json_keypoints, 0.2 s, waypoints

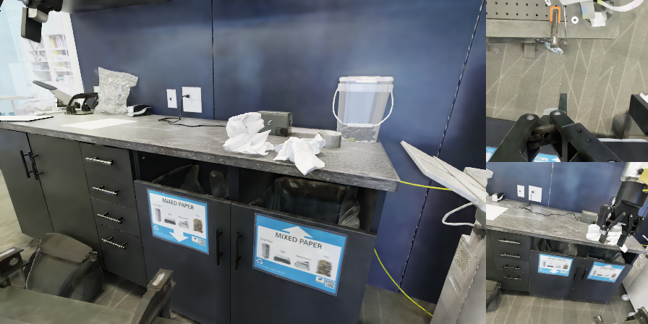R 301 161 285, -22 13 -97, -2 99 14, 66. Camera 14 -229 226, 93 20 -32, 22 -98 2
{"arm": {"points": [326.7, 146.0, 400.7, 301.5, 118.7, 278.7, 299.6, 204.1, 290.4]}}

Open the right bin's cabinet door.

{"arm": {"points": [367.6, 111.5, 355.6, 356.9, 89.7, 233.0, 351.3, 159.2, 241.2]}}
